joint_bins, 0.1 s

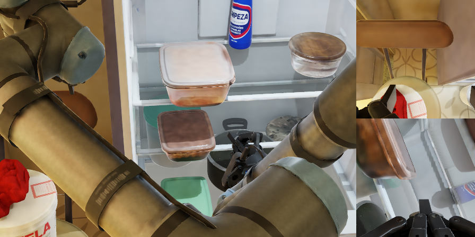R joints -54 -99 -141 -120 -70 111, 548 -111 247, 96 28 1, 10 -35 93, 0. L joints -46 -53 -111 -84 71 41, 369 285 512, 47 1 -88, -1 -100 -2, 88. Camera -576 120 1096, 82 -7 -57, -8 -100 0

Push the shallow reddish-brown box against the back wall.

127 127 129 128 124 127 0 128 128 128 128 128 128 255
